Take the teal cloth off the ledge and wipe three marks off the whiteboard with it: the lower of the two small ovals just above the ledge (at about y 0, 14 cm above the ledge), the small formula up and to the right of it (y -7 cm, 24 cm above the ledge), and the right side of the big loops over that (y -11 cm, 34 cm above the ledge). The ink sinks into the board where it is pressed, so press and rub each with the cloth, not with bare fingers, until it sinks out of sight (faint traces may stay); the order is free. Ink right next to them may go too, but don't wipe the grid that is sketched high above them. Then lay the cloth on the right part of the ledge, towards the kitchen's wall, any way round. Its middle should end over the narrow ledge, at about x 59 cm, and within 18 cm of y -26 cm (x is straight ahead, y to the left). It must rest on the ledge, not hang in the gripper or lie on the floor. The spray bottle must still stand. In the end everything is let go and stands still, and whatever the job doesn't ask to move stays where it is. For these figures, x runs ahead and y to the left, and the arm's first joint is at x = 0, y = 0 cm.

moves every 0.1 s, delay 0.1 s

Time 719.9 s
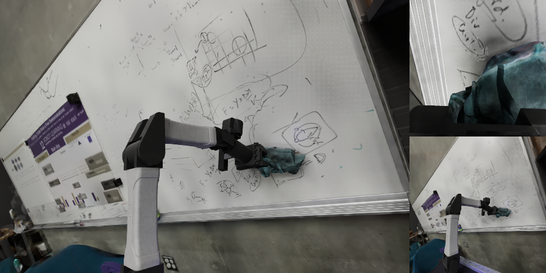C505 R538564452544566561539425554026

R468505524
R471502522
R475503518
R472504519
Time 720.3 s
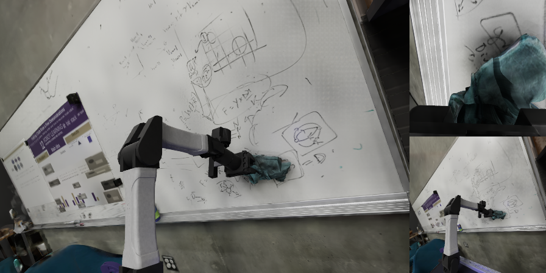C505 R527567460542567561537426556026

R471505521
R474506518
R475514518
R477520516
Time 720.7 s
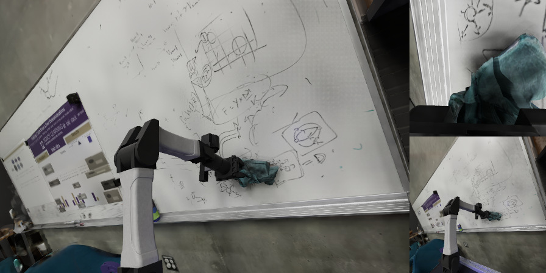C505 R517569467542566562536425555026

R497519502
R516516488
R526507484
R535502480
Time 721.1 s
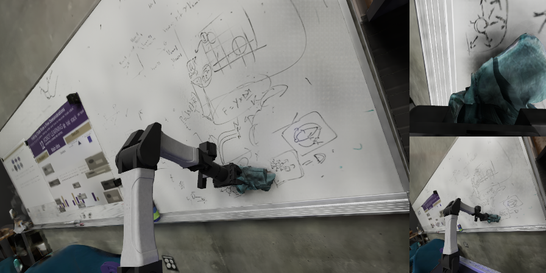C505 R518575466543567561538425554026

R533501481
R528502484501496499490
R517502492501496499490
R514501495501495499490
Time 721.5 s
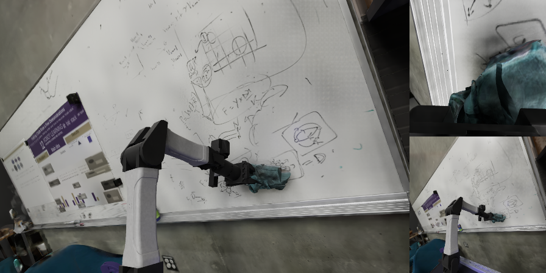C505 R528576459546566560540425553026

R513501495501496500490
R512501495501495500490
R514500494501496499490
R512499495501497499490
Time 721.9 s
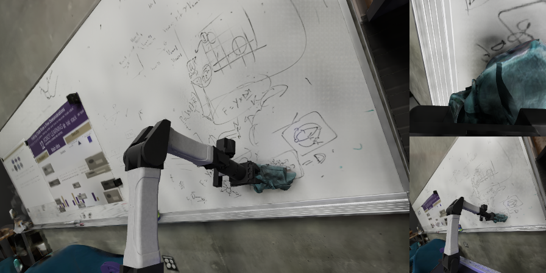C505 R531577456544566560540425553026

R510499497501497499490
R509499498501497499490
R510498498501497499490
R511498498501497499490
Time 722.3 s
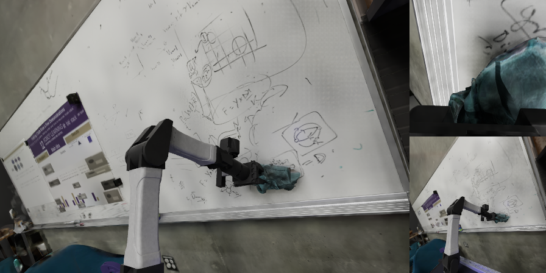C505 R534578455544567560540425553026

R509497499501497498490
R506495501501497498490
R504493503502497498490
R504494504502497498490
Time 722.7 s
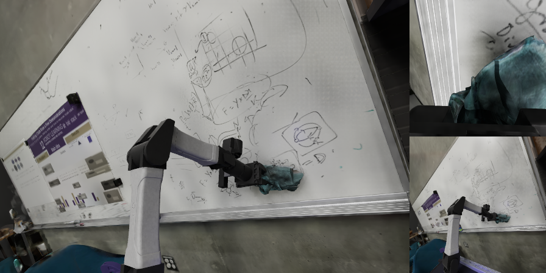C505 R535578454544567560540426554026

R504494503502497498490
R504494503502497498490
R503495502
R502496502
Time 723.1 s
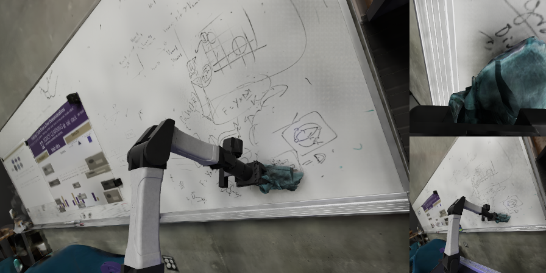C505 R535578454543566561538425554026

R502496502
R501497501
R501497501
R501497501
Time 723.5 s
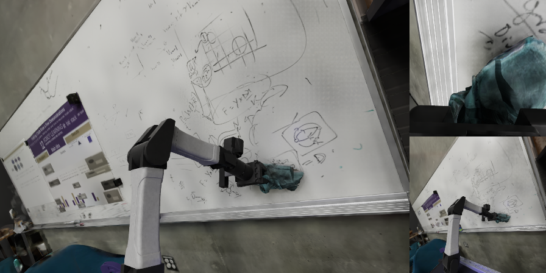C505 R536577454543566562537425554026

R501498501
R501498501
R501498501
R501498501
R501498501
R501498501
R501498501
R501498501
R500498501
R500498501
R501498501
R501498501
R501498501
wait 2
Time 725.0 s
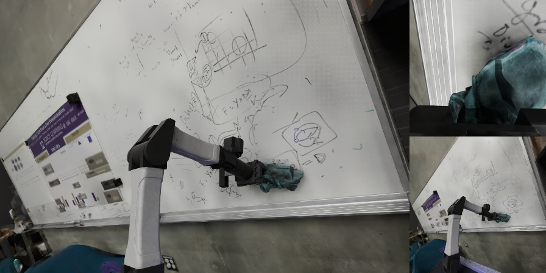C505 R536577454543565562537424554026

hold
hold
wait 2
R511504491499499501490
R523508482499497501490
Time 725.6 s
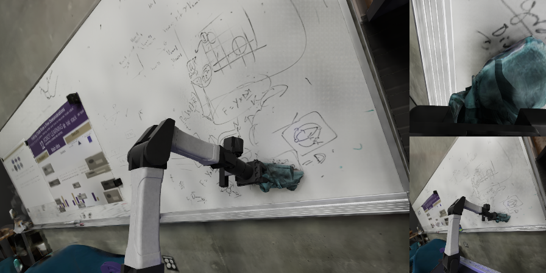C505 R536577455543565563537424554026

R528511478498496501490
R529517476497495501490
R526520480498493501490
R523521483498492501490
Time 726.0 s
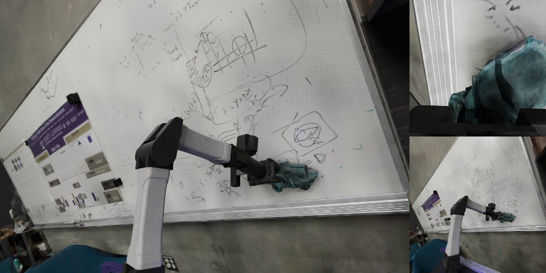C505 R548580446542565563537424554026

R523524482498492502490
R524525483498492501490
R519523486498492501490
R513528490497493502490
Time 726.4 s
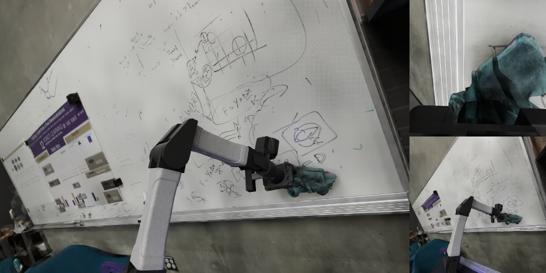C505 R558586438540566564535425556026

R510532493496494503490
R499532500495495503490
R489530505495496504490
R480522511494497504490
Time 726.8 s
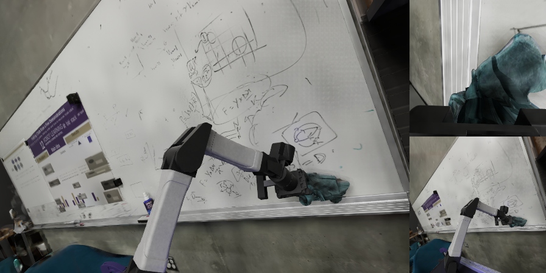C505 R562595436536569562535428560026

R474517516494497504490
R471514519493499504490
R472514516492501505490
R478512510493502505490
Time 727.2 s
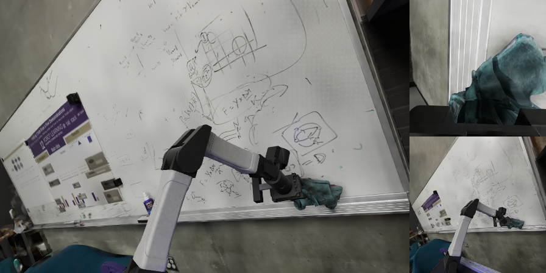C505 R555598441532574559535433565026

R484510507494503504490
R488510505494504504490
R487512504494504505490
R486513505494503505490
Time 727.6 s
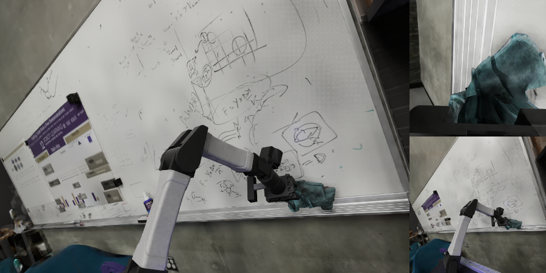C505 R552598444532577555538436567026

R487515505493503505490
R488516505493503505490
R488518504493504506490
R488517503494503505490
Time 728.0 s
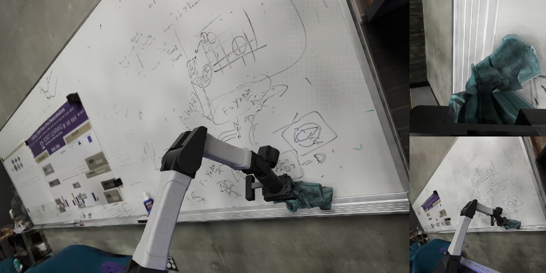C505 R551599445531581550541441570026

R489516502496502504490
R488516501497501504490
R488517500497500504490
R488516500497500504490
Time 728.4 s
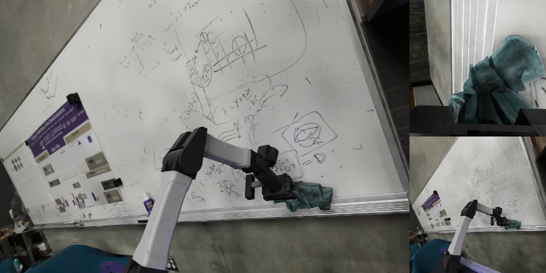C505 R552599445532581549542442570026

R488516501497500504490
R488515501498500504490
R490513501498500504490
R491512501499500504490
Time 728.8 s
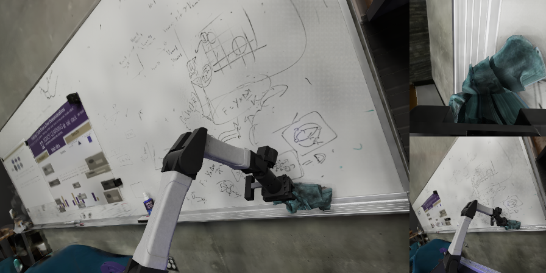C505 R551600445532582547543443570025

R491511501499499504490
R492510501500499503490
R493509501500499503490
R493509501500499503490
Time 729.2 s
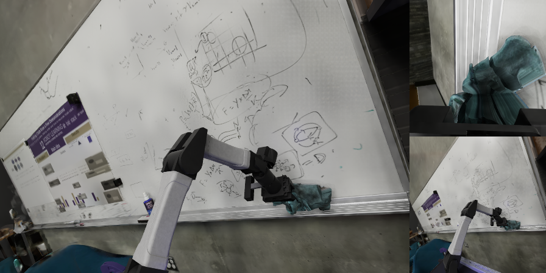C505 R550601445532583546543444571025

R493509501500499503490
R490506499499499504490
R486503498498498504490
R483504500498498504490
R482505502499499503490
R485505500
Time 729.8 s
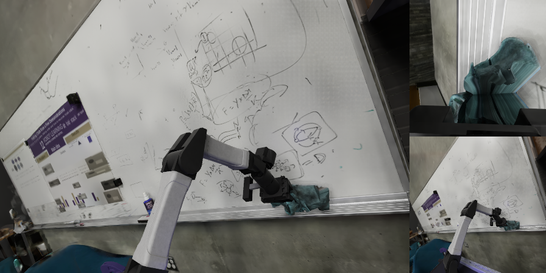C505 R548601446530584546543445572025

R485506499500500503490
R485506500500500503490
R485506501
R486505503501500502490
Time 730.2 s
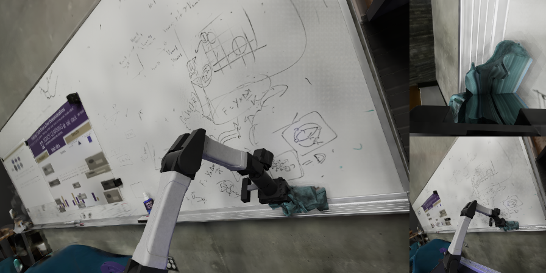C505 R547602447531584545543446572025

R486505505502500502490
R486505505502499503490
R486505504502498503490
R487505504502498503490
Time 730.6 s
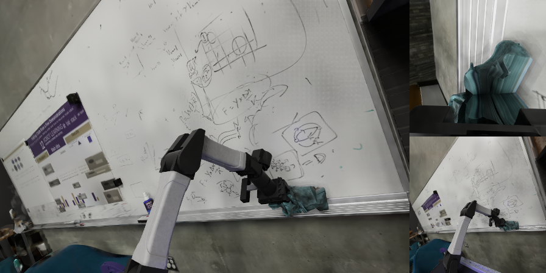C505 R546602447532584544544446571025

R487505504502498503490
R487505504502498503490
R486505504502498503490
R486506504502498504490
R486506504502497504490
R491498500500497505490
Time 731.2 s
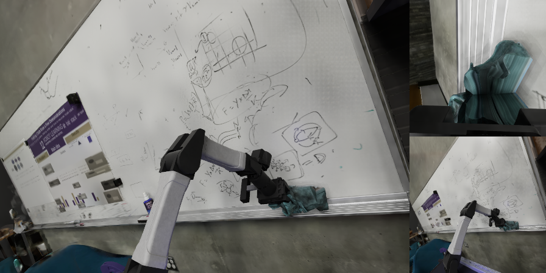C505 R546602447533584544544445571025

R495492495497498507490
R503492493495498508490
R513495491495499506490
R522502487496500504490
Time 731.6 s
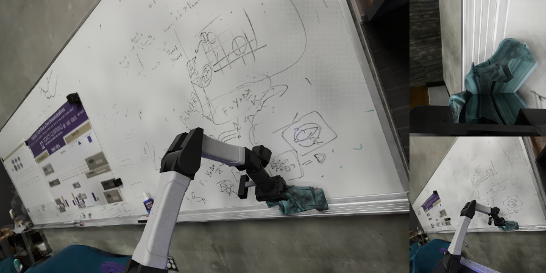C505 R545600447526588539547453575025

R524506483496500503490
R521504483498500502490
R518504483
R515506484
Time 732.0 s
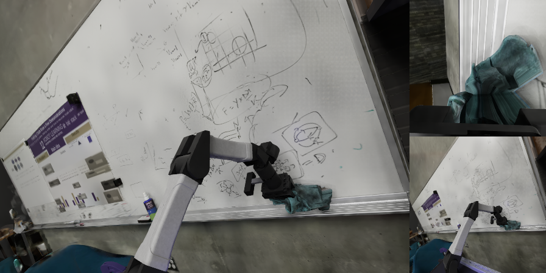C505 R552601444525590536548456576025

R513506486
R511504488
R511499491
R514494490
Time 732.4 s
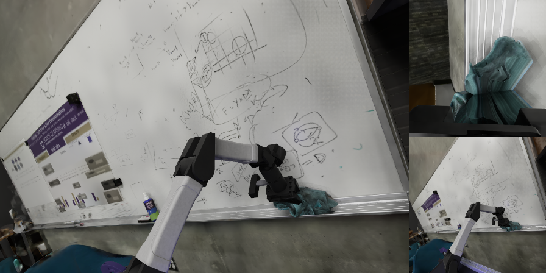C505 R553604443522591536549458576025

R515496488
R516496487
R517497486
R515497486
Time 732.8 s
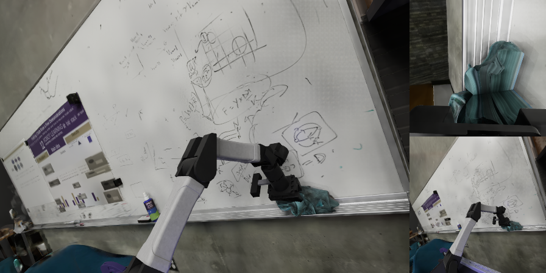C505 R555604442522590537549457576025

R512497488
R510496489
R510496490
R510496490
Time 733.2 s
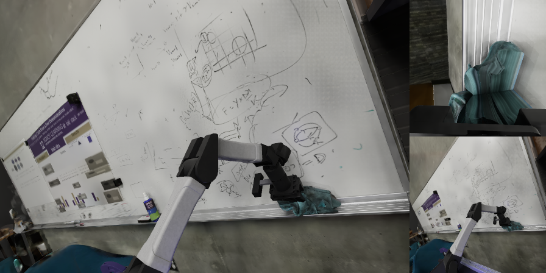C505 R556604441522590537549457576025

R510496490
R509497491
R506496494
R502497498
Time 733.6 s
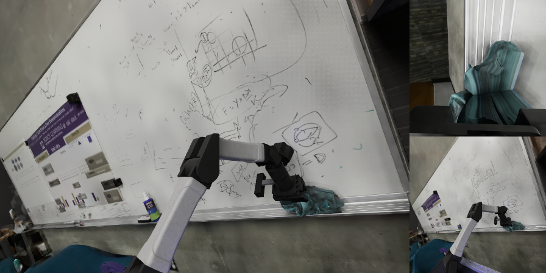C505 R558604439522590536549457576025

R500497500
R500497501
R500497500
R500497501
R500497501
R500497500
R500497500
R500497500
R500497500
R500497500
R500498500
R500498500
R500498500
R500498500
R500498500
R500498500
R500498500
R500498500500501500514
R500498500500501500511
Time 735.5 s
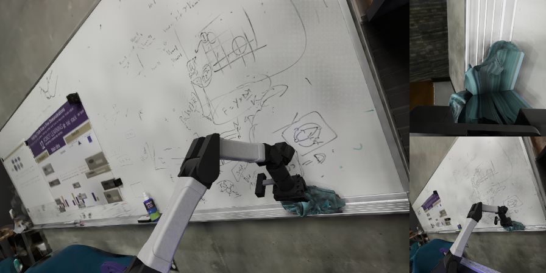C505 R558604439522590536549457576025

R501498500500501500511
R501498500
R501498500
R501497501
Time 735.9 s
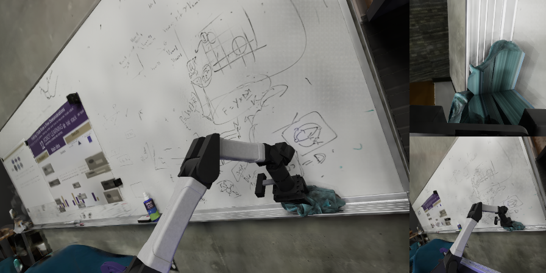C505 R558604438522591536549458576035

R501498501
R502494501
R503491502
R505488506
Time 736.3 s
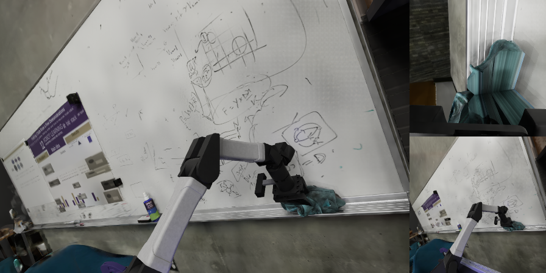C505 R557603438521591535550459576035

R507487509
R508491510
R506499509
R502509506
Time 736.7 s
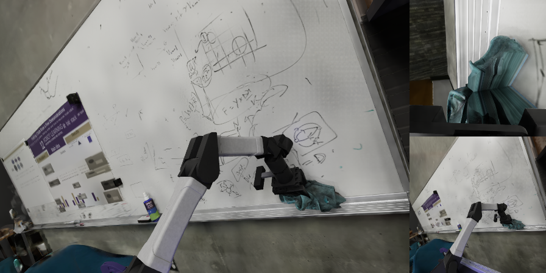C505 R561595440525590537549456575035

R498518504
R494523499498499503500
R492522496498498503500
R491518495498498503500
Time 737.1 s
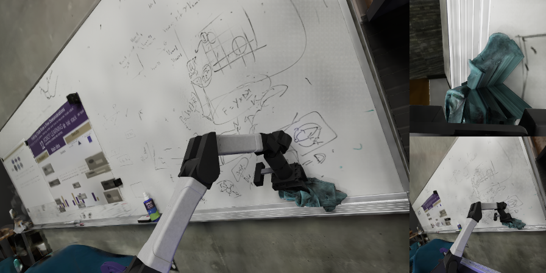C505 R561594441526589538549455575035

R490512494497499503500
R492500494
R493492493
R491483491
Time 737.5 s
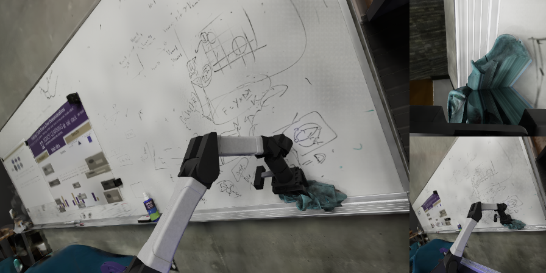C505 R559597439523591535550458575035

R491475490
R489464487
R488458484
R488454480
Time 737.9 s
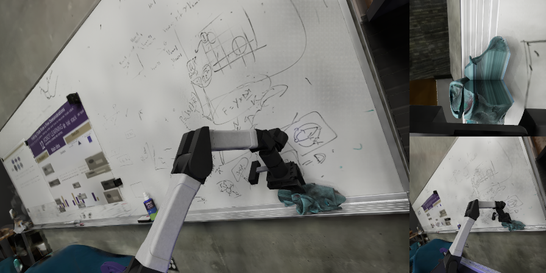C505 R556586436523591535550458576035

R489454478
R492472485
R495490493500497500500
R495506497499496502500
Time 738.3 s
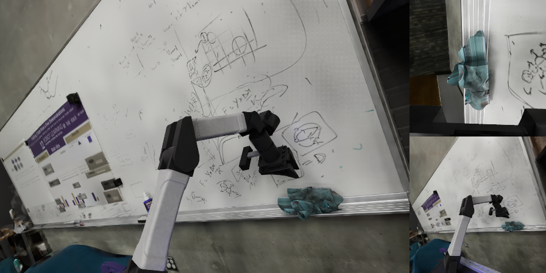C505 R554572431526589536550455574035

R494512498499496503500
R494511498499497503500
R495511498499497503500
R497507499
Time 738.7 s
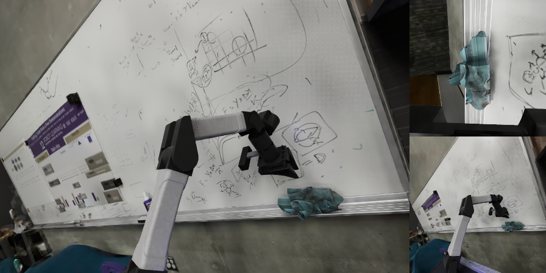C505 R553573430524590536550457575035

R498504500
R498504500
R499503501
R499502500
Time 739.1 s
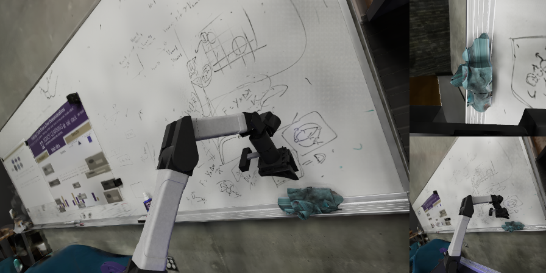C505 R553574430523590536549457576035

hold
hold
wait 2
R495515499501501499466
R491529498503501498466
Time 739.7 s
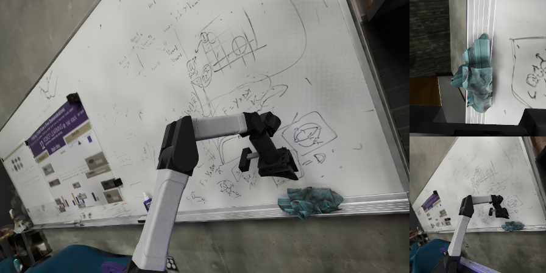C505 R553576430523590537548457576021

R489529498502502499480
R487526499503502498500
R491520503506503496500
R491515503505503496500
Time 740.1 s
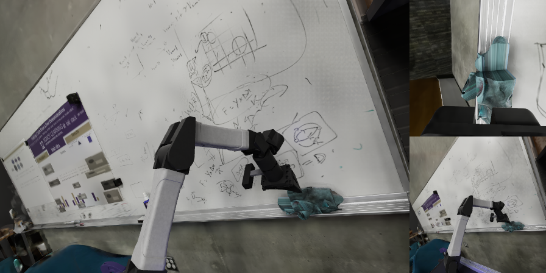C505 R550590428525589538548454575000

R490520507505503498500
R491523512506503497500
R492520512505503497500
R494520510503502500500
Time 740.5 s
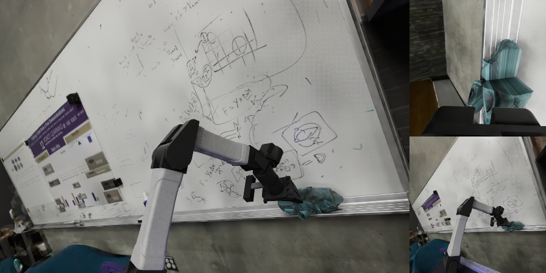C505 R547598429529586542547449572000

R498520509
R504518512
R504519514
R508511519
